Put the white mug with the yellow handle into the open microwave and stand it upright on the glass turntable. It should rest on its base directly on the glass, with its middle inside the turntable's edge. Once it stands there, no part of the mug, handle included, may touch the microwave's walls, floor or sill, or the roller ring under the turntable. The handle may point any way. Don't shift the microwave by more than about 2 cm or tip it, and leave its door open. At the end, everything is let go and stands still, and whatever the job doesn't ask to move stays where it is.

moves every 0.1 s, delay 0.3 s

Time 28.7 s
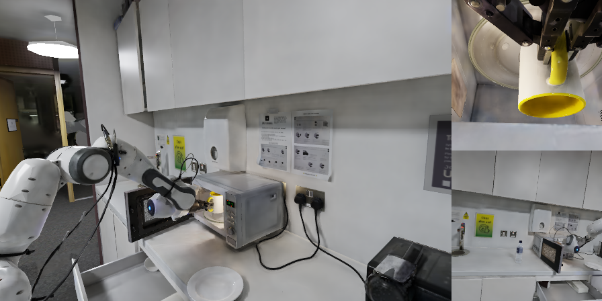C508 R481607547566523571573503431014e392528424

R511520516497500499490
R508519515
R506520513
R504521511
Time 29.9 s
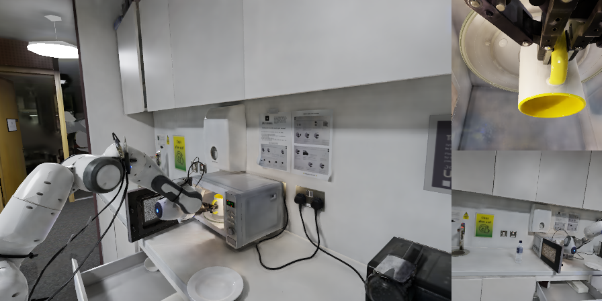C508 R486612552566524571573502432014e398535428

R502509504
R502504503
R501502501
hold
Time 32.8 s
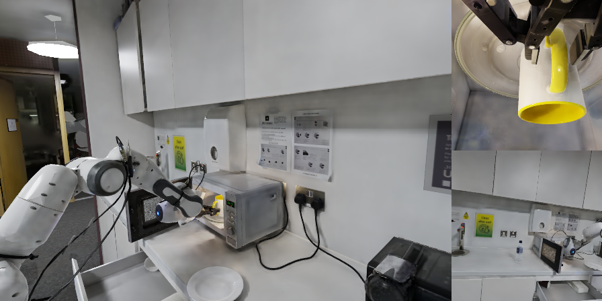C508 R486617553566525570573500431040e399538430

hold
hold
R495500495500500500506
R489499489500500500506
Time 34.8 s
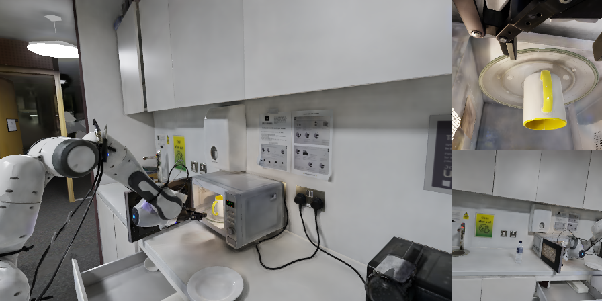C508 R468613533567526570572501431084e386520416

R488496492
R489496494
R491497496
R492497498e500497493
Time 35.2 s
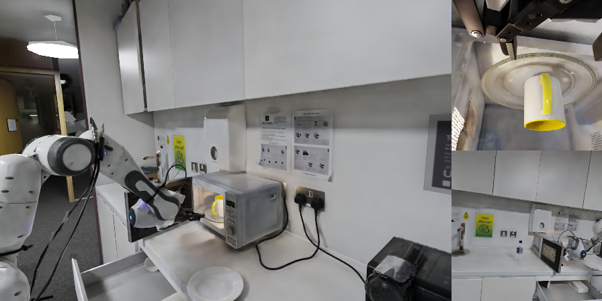C508 R466612531567526570572501431084e385519414

R493498498
R495498498
R497498496
R498498497
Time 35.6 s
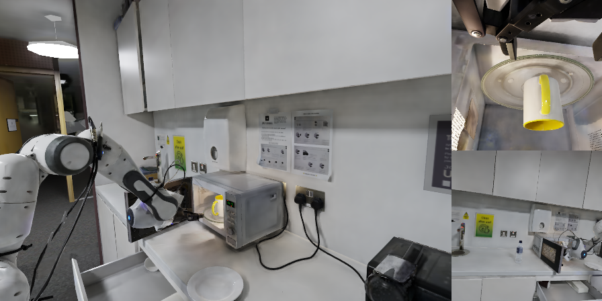C508 R465612531567526570572501431084e385518413

R498498498
R499498499
hold
hold
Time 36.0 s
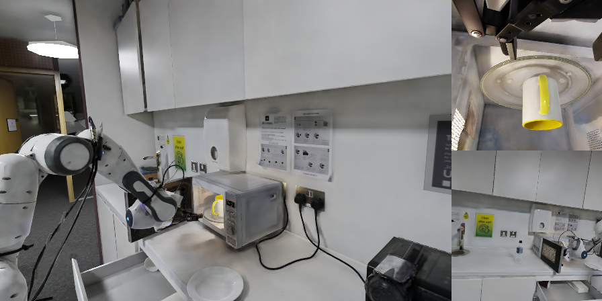C508 R464612530567525570572501431084e385518412

hold
hold
hold
hold
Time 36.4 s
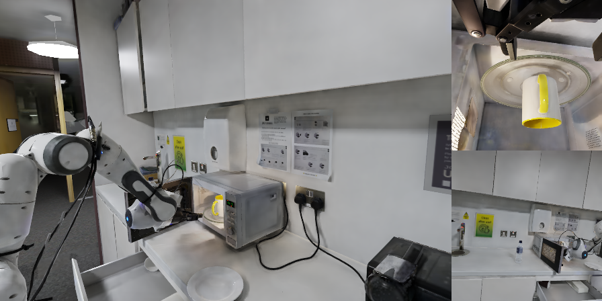C508 R464611530567524571573501431084e385517412

hold
hold
hold
hold
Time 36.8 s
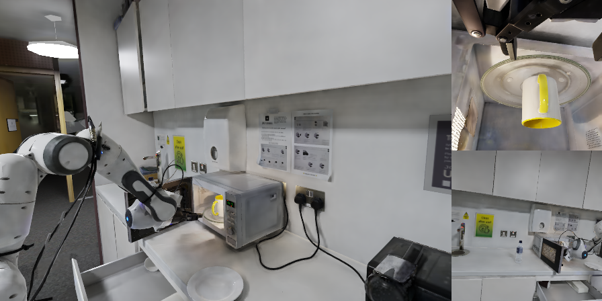C508 R464611530567524571573501431084e385517412

hold
hold
hold
hold
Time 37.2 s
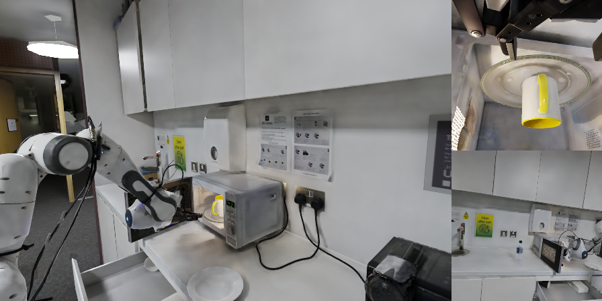C508 R464611530567524571573500431084e385517412

hold
hold
hold
hold
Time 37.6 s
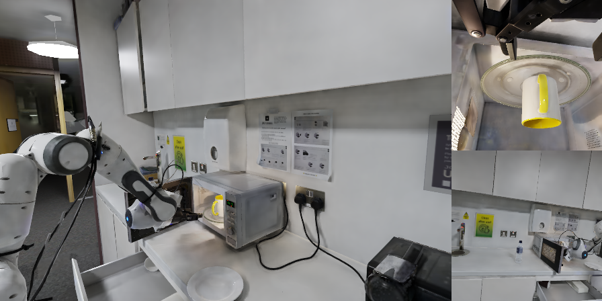C508 R464611530567524571573500431084e385517412

done
